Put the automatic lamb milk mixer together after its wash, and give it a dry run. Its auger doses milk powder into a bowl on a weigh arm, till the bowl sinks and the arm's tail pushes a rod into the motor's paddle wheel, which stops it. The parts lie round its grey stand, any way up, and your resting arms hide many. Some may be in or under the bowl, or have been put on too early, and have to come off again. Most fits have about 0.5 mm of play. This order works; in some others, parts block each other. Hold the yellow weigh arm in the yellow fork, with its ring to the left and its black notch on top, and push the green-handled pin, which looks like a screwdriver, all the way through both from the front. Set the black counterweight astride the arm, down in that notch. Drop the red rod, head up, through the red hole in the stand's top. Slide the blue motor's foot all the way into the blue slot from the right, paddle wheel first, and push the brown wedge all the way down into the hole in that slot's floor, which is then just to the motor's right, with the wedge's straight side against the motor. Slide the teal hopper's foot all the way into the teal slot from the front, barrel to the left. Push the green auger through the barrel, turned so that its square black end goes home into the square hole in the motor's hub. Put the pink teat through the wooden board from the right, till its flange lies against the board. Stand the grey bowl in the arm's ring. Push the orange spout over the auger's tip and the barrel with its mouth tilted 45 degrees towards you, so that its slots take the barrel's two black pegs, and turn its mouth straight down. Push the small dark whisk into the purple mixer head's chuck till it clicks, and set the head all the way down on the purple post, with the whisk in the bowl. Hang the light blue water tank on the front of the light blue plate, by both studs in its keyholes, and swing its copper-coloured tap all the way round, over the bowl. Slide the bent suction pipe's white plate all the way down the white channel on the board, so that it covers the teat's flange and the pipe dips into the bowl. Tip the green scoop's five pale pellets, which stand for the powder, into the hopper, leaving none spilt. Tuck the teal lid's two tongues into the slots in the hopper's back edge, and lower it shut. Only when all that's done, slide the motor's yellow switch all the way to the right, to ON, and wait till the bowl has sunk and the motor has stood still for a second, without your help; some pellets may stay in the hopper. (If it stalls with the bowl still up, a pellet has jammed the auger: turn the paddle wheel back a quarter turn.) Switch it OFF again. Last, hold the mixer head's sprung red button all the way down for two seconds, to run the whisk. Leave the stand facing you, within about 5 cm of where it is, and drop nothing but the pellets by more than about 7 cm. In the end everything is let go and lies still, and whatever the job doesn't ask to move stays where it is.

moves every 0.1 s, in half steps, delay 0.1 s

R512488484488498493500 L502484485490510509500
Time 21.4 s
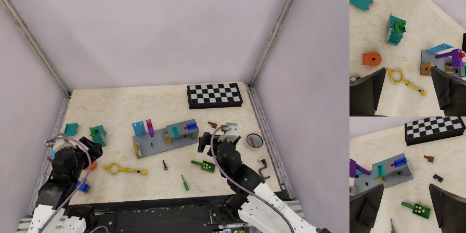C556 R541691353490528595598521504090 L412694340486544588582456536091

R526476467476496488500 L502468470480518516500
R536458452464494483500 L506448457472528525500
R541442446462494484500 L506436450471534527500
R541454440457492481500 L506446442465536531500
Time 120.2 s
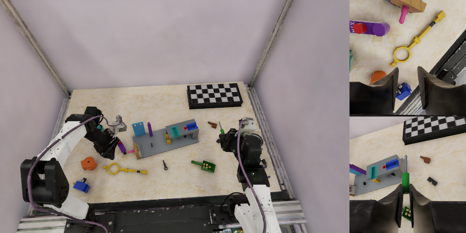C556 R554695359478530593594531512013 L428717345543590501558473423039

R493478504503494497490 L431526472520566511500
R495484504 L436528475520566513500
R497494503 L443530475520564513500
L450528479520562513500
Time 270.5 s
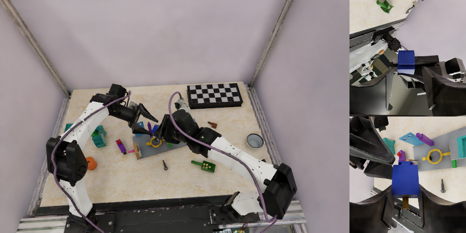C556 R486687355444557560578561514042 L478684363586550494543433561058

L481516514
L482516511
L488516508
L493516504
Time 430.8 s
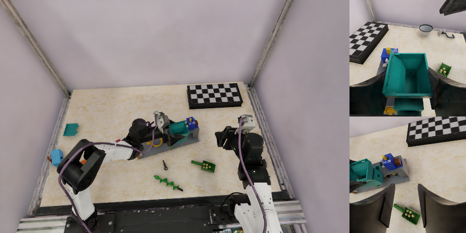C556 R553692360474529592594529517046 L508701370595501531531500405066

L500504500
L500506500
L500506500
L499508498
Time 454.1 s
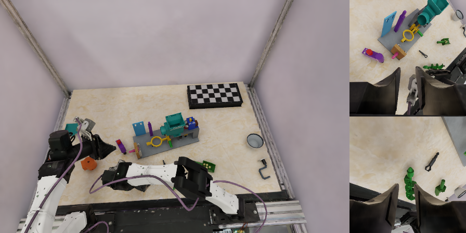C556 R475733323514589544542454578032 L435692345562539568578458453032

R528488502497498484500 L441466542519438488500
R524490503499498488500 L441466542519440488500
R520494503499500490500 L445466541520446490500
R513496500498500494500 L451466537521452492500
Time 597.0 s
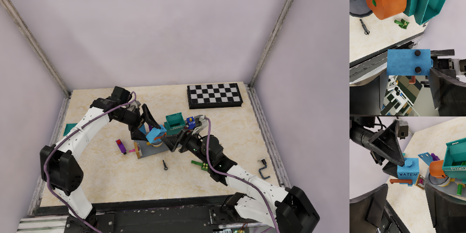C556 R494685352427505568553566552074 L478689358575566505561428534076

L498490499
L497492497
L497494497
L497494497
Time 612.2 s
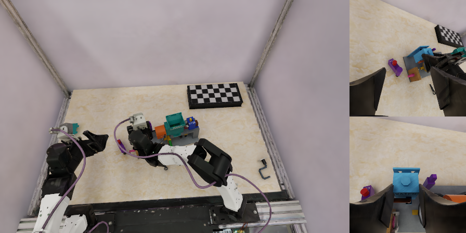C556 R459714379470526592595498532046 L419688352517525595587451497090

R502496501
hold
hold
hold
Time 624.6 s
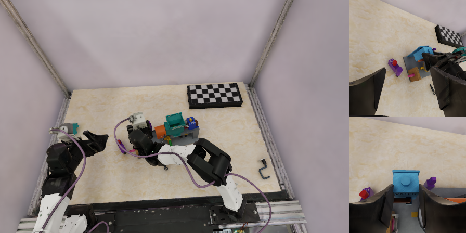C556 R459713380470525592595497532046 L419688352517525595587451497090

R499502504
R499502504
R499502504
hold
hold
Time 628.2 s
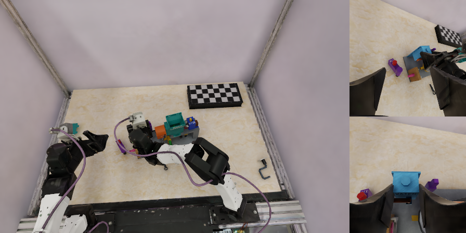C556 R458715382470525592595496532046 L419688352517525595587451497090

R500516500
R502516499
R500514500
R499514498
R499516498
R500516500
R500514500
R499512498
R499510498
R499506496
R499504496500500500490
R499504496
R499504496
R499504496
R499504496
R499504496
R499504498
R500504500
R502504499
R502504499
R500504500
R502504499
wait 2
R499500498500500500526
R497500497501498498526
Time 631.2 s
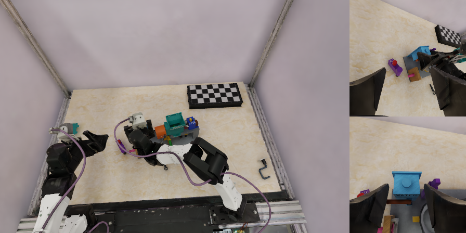C556 R458716382470524593595497531070 L419688352517525595587451497090

R503498497
R503498497
hold
hold
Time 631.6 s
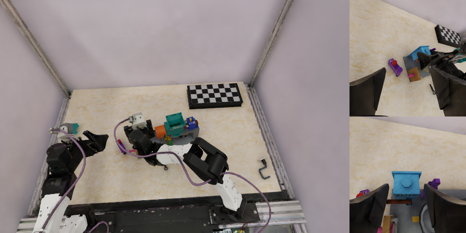C556 R458716382471524593595496531070 L419688352517525595587451497090

hold
hold
hold
hold
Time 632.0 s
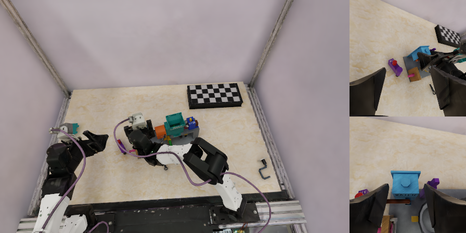C556 R458716382471524593595495531070 L419688352517525595587451497090

R499496498
R500494500
R501494502
R499494502
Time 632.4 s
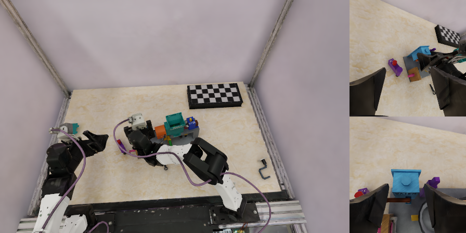C556 R458716382471525593595494531070 L419688352517525595587451497090

R498494501
R499494502
R498494501
R498494501
R498494501
R498494501
R498494501
R499494502
R498494501
R498494501
R500494500
R500496500
R503494495
R505494488
R506492479
R511490472
R512496476
R518506476
R521516479
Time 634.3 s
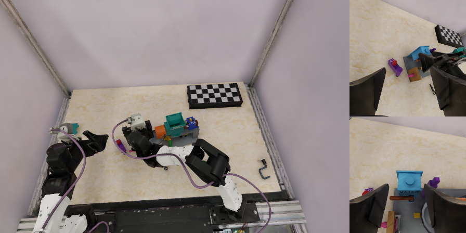C556 R457712379470522593595496532070 L419688352517525595587451497090

R524522476494500495500
R522518475
R521514473
R519514473
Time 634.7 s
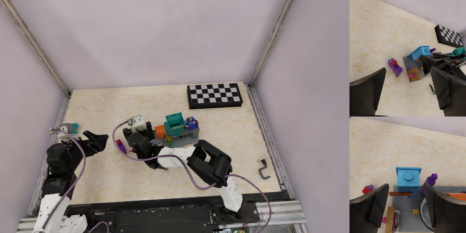C556 R458712377470523593595496532070 L419688352517525595587451497090

R517520478
R516524485
R516528491497502497500
R517528493496502495500
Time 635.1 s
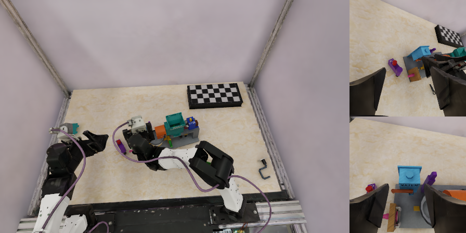C556 R459710375469522592595496532070 L419688352517525595587451497090

R516528491496502495500
R514524492
R513520494
R507512496
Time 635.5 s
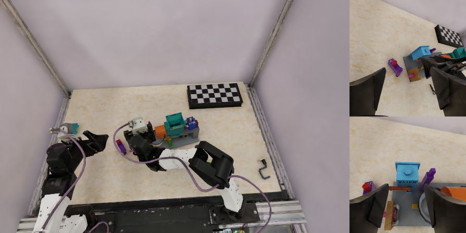C556 R460713374470524592595495532070 L419688352517525595587451497090

hold
hold
hold
hold
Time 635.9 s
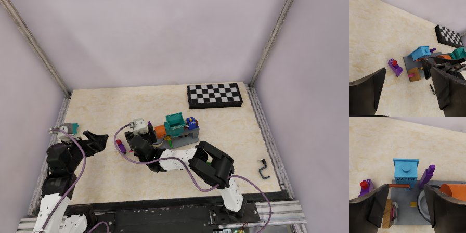C556 R461714374471525592595494532070 L419688352517525595587451497090

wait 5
R509478481497500505500 L516508499495510512460
R515456460496500507500 L534516496490518524460
R515456460496500507500 L534516496491518526460
R520442463493500512500 L538516493488520531486
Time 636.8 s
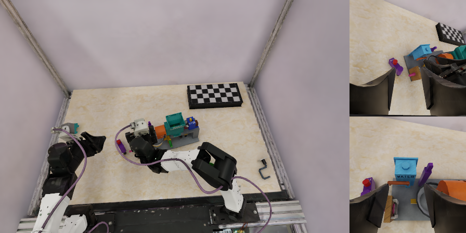C556 R462711371470524592595497532070 L421690352519528594589454495050

R530448468490502515500 L529512493491518532491
R539464470486504510500 L530508495491518534500
R554468472484504511500 L532512495491520534500
R564472477484504511500 L531514493492520536500
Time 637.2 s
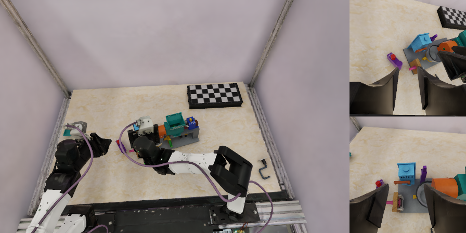C556 R465698366468522592595509531070 L427693352525535590593465488039

R578482481482504509500 L531514493492522536500
R585500492482502503500 L533512492492522536500
R589514497482502501500 L533512492494524535500
R592530502480500495500 L533510492494524535500
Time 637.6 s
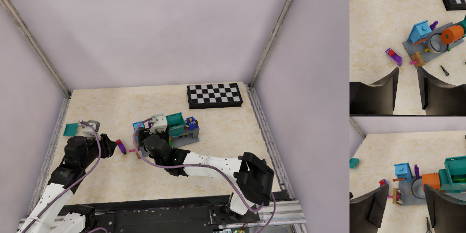C556 R477690362468523592594519528070 L433697351529544585595478480039

R589544499481498491500 L533510492496524535500
R585548498483496491500 L533508492496524535500
R582552497482496489500 L533510492495524533500
R580554497484496488500 L533508492495526533500
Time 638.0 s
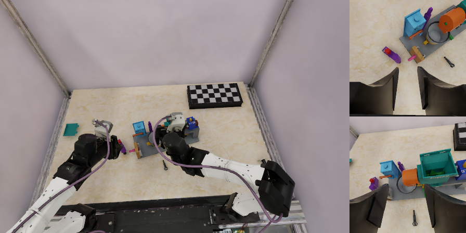C556 R492691362470527592595522524070 L439699350532552580594490468039

R580552497485496490500 L533508492495526533500
R582552495485494490500 L533508492495528533500
R584546494486494489500 L535508492497528532500
R583540492487494491500 L533510492497528532500
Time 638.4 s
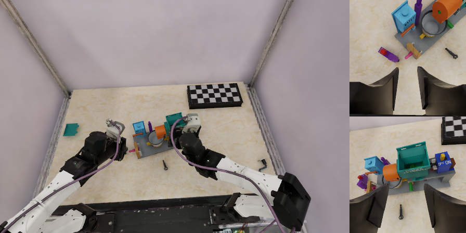C556 R507694362473531591595523521070 L445702349534559574590501457039

R581538491489494491500 L535510490497528532500
R552538493488492489500 L523502493499520523500
R550534494490492488500 L521502494499522523500
R554530492491490490500 L523502493499522525500
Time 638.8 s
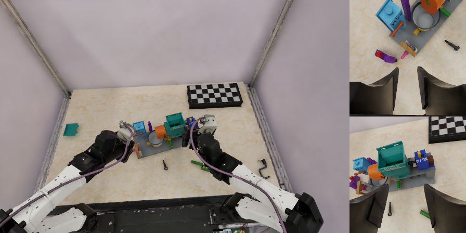C556 R521695361475531592595525518070 L450705348535564568584511446039

R574530491491492492500 L533504492498528528500
R558524493491494492500 L527504492499524523500
R550516492492490494500 L522504491499524523500
R548518494492488494500 L522504491499524523500
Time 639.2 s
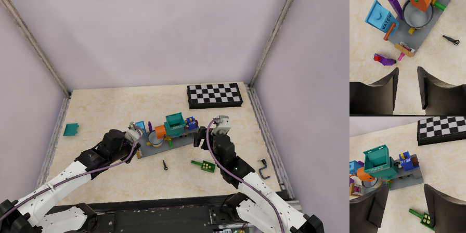C556 R533693361478528593595526515070 L454706348536569563576518438039

R565518494491490496500 L533504490499528525500
R548524494490492495500 L527502492498524521500
R540514493493486496500 L522504491498524521500
R540514495493484496500 L522504491499526523500
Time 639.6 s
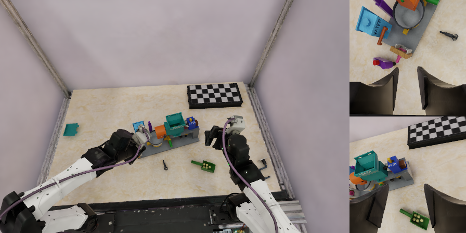C556 R545691360481526595595528512070 L458708347536573559568523430039

R562514498493486498500 L531506491499530525500
R546516499491488498500 L526504490498524521500
R503518495491480498500 L528508490499530525500
R472520496491476498500 L532510489498536530500
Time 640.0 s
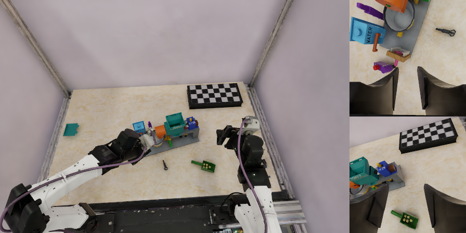C556 R557689360485524596596528508070 L462710347536576554557528423039

R472520498491480496500 L542514488497544534500
R481520499491486496500 L545518485496548537500
R486520502491488496500 L541518484497550538500
R490516501491490498500 L539518482497552538500
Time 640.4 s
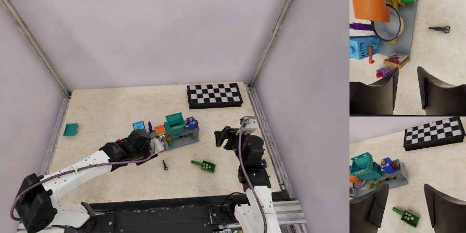C556 R554690360479526594595528514070 L469713346534582546538533414039

R494510502496494499500 L537518483499552538500
L535518484497554538500
R501490502 L534520482496554537500
R503490503 L532518482496556537500
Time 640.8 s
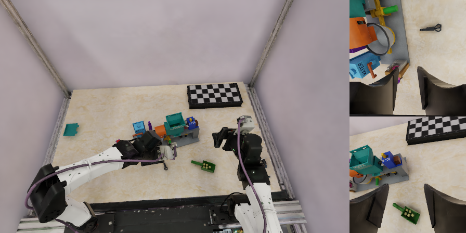C556 R552693360474530592594528517070 L475716345531587538512536408039

R503490503 L530520481496556537500
R505490503 L528520481496556537500
R503490503 L525520480496558537500
R503490503 L523520481494558535500
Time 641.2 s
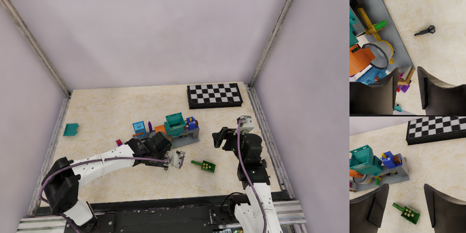C556 R552693360474530592594528517070 L481719345526591531485536408039

R501492504 L521522479494558535500
R501492502 L521522479494558535500
R501492502 L519524478492560536500
R503492503 L516524477492560536500
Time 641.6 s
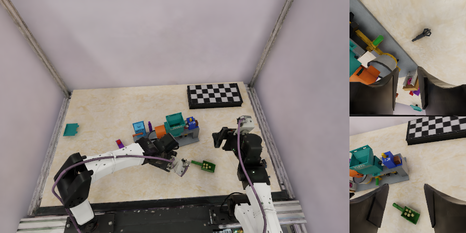C556 R552693360474530592594528517070 L485723345520595525459531414039

R503494503 L512522478491562534500
R502494501 L510522476489562534500
R501494502 L506522477489562534500
R500496500 L505524476489560534500
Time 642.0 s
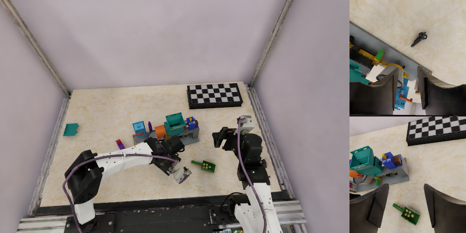C556 R552693360474529592594528517070 L489727345513597520436523427039

L499518475489548528500
L495518474489544526500
L493514477491544526500
L496514478491542526500
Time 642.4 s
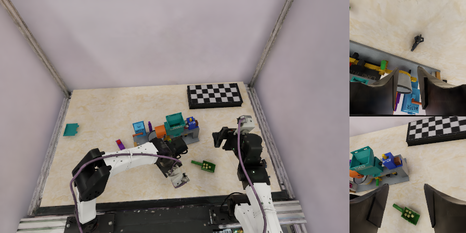C556 R552693360474529592594528518070 L490730344507599516420515442039

L494516479489544528500
L492518479489544528500
L490516480489542528500
L487512479490532524500
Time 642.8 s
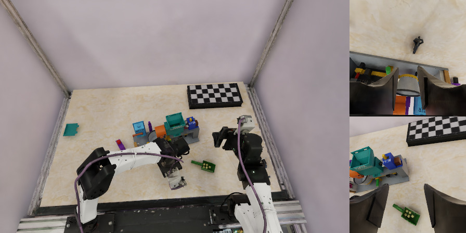C556 R552692360474529592594528518070 L491732345503599514411509456039

L487506477491524519500
L487502477492516515500
L487500477493512512500
L487500477493510512500
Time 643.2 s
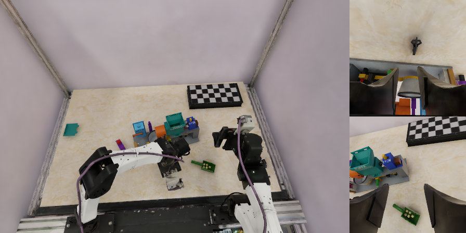C556 R552692360474529592594528517070 L491733345500599513407505463039

L487500477493510512500
L487500479493508512500
L489500484495504510500
L491500492495502506500
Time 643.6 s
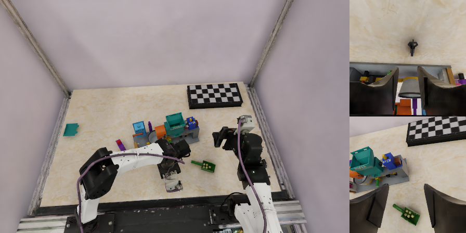C556 R552692360475529592594528517070 L491733342498599511406501466039

L493502496
L496504499
L498504501
hold
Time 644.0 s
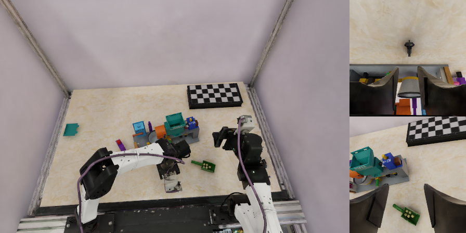C556 R552692360475529592594528517070 L490733341495599509405499467039

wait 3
L497518505
L496534507
L496536507
L495544504
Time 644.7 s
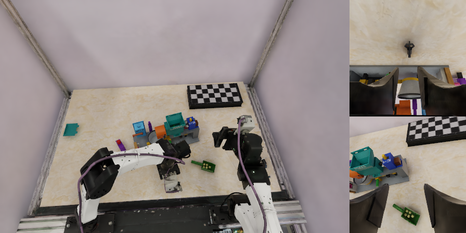C556 R552692360475529592594528517070 L490734342495599509405498468039

L495542504
L495536506
L493534506
L493532506
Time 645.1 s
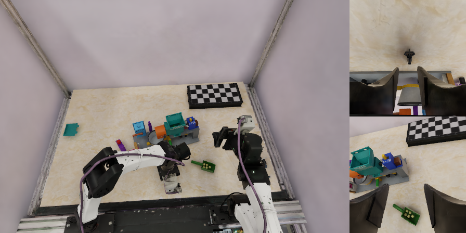C556 R552692360475529592594528517070 L490739342495599509405498468039

L493532504
L492528502
L492528502
L492526502
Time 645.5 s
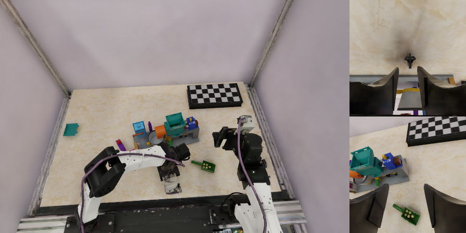C556 R552692360475529592594528517070 L490742342495599509405498468039

L492522502
L492518500
L492514500
L492514500
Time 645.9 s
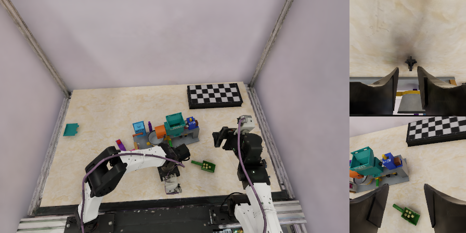C556 R552692360475529592594528517070 L490743343496599510405499468039

L492512500
L496508499
hold
hold
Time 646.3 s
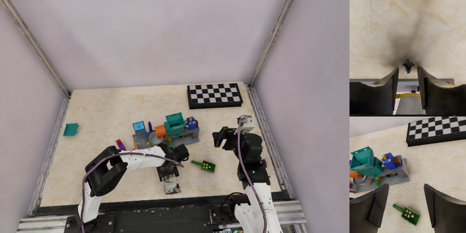C556 R552692360475529592594528517070 L489745343495599509405498468039

hold
hold
hold
L499500498499500498461
L499500498499500498461
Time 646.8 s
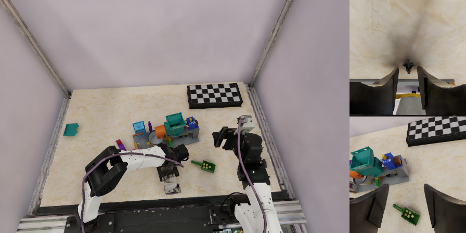C556 R552692360475529592594528517070 L489745343496599509405499468032

L499498498499500498476
L500498500500500500492
L500498500500500500492
L500498500499500498492
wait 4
L500476500
L500454500
L496430499500492500492
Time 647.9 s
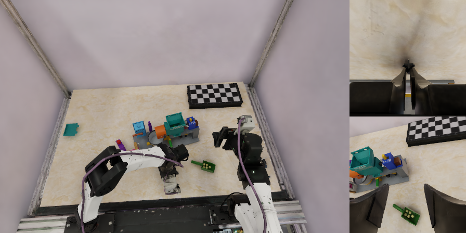C556 R552692360475529592594528517070 L489745342496600509405499468009

L494410500502484499492
L475392501503472497492
L453388495505458496492
L425406487504454499492
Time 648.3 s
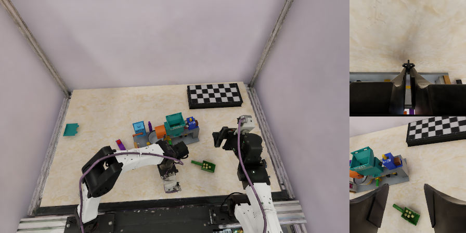C556 R552692360475529592594528517070 L487738342496600507407498463009

L409426483502454501492
L405450476501458504492
L400470473500460506492
L403476474502460506492
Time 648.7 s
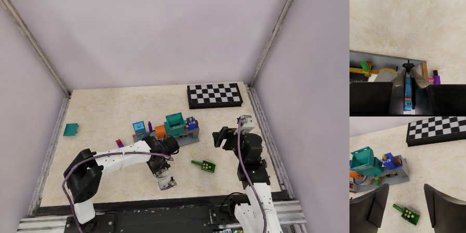C556 R552692360475529592594528517070 L475728340496600507416500446009

L406478478503462503492
L406484479505462503492
L407490481505462503492
L412496484505464503492
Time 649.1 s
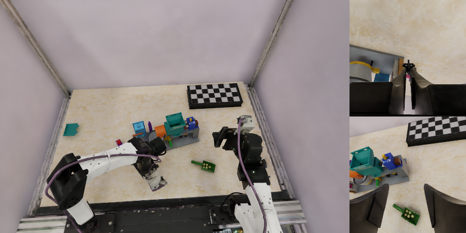C556 R552692360475529592594528517070 L461728336493600504425498433009

L419508488507462502492
L429514494508464500492
L438516495508466500492
L457510502510472499492
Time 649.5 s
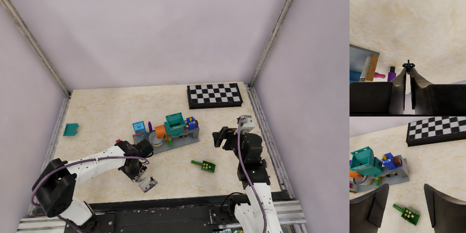C556 R552692360475529592594528517070 L447731332490600502437495422009

L473510508510474499492
L484512509510476499492
L486516510510478499492
L488514510508480500492
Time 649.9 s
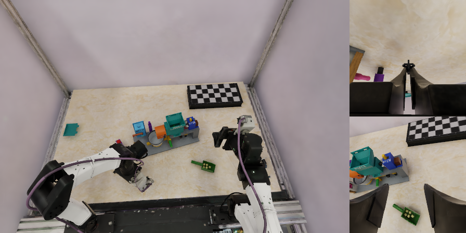C556 R552692360475529592594528517070 L442734331491600501445496416009

L491512511509482502492
L493508512509482502492
L493510510507482502492
L490512509505482503492
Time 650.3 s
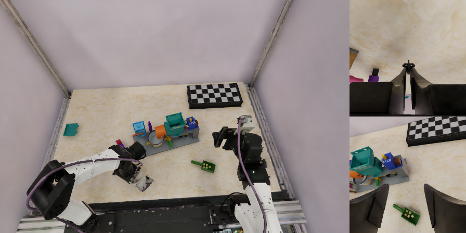C556 R552692360475529592594528517070 L440737330491600502450497413009

L490512507505484503492
L493508506504488505492
L495504506504492505492
L498500507503492503492
